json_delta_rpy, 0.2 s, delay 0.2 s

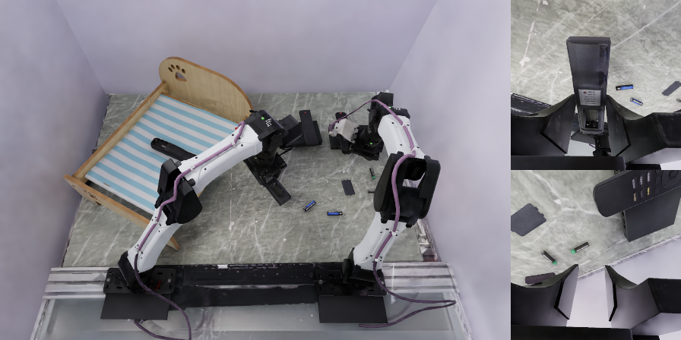R 398 -400 109, 26 0 -96, 92 -31 25, 37. L 274 -63 149, 19 4 -98, 57 -82 8, 41. Camera -168 -15 958, 50 -1 -86, 1 -100 2

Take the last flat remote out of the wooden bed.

{"right": {"position": {"x": -17.0, "y": -2.0, "z": -8.1}, "rotation": {"roll": 0.5, "pitch": 2.7, "yaw": 3.7}, "grip": 0.42}, "left": {"position": {"x": -16.9, "y": -9.8, "z": -16.5}, "rotation": {"roll": 1.2, "pitch": 0.5, "yaw": -1.0}, "grip": 0.00}}
